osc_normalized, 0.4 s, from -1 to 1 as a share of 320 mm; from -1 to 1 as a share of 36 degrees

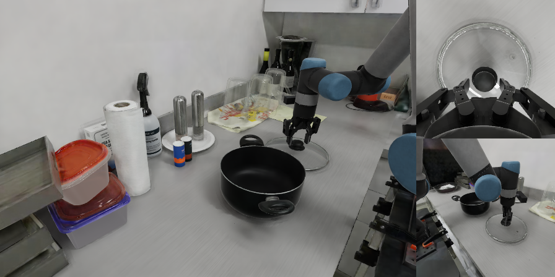R 444 -208 61, 0 0 -100, -65 -76 0, 62. Camera 186 667 516, 55 -69 -47, -78 -63 1

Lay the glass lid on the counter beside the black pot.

[-0.001, 0.001, 0.066, 0.000, 0.000, 0.000, -1.00]
